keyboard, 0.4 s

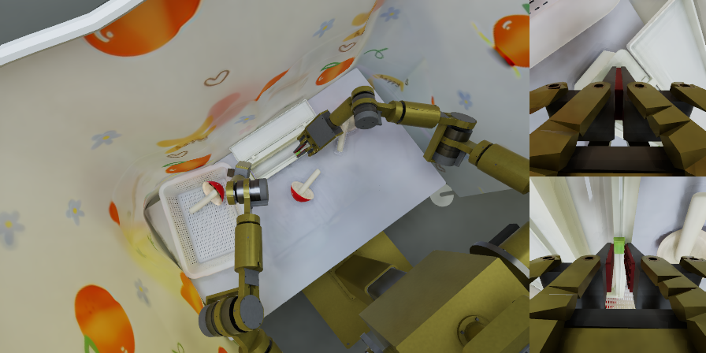R 123 1237 275, -43 86 -27, 54 1 -84, 11. L -64 1241 212, 7 94 34, 19 -35 92, 0. Camera 1334, 0 99 15, 100 0 0

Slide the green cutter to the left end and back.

R> d19 w13 i1 l2 x4
